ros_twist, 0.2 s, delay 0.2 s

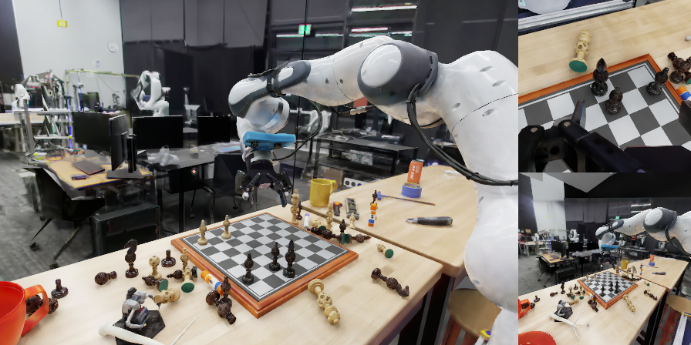R 516 -18 157, -70 34 -63, 41 91 4, 83. Camera 28 472 416, 71 -66 -24, -67 -74 5

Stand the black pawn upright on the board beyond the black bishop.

twist: {linear: {x: 0.001, y: 0.002, z: 0.001}, angular: {x: -0.01, y: 0.03, z: 0.02}}
gripper: {position: 0.083}
